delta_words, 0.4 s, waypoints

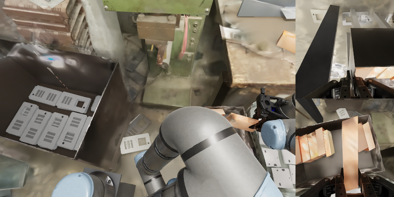R 394 712 241, -24 97 4, 21 1 98, 29. L 250 860 -10, 65 76 -1, 1 0 100, 6. Camera 762, -6 88 47, 100 7 0

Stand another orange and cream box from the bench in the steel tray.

R left 23 down 82 near 26 tipaway 1 ccw 10 tipright 1 close 29 L right 0 close 6
